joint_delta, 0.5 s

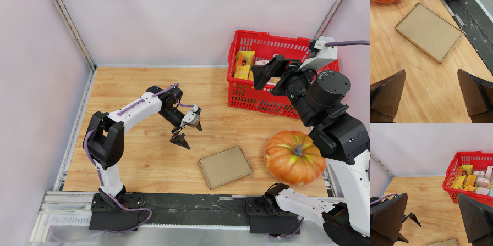R joints 32 59 95 -39 18 17, 266 -194 503, 97 23 -5, 21 -94 -27, 90. L joints -33 106 83 -60 61 82, 229 2 157, -43 -77 -48, -88 48 2, 91. Camera -164 17 952, 50 3 -87, 3 -100 -2

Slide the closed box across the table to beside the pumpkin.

done
